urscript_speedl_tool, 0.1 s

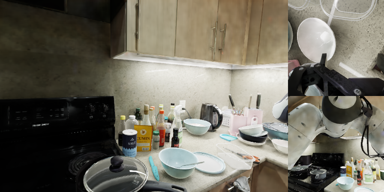R 836 316 758, 30 89 34, -59 46 -67, 85. Camera 442, 0 11 99, 100 -3 0

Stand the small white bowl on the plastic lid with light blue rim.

speedl(in_tool([-0.013, -0.057, 0.105, 0.00, 0.00, 0.00]), a=5)
rq_move(126)
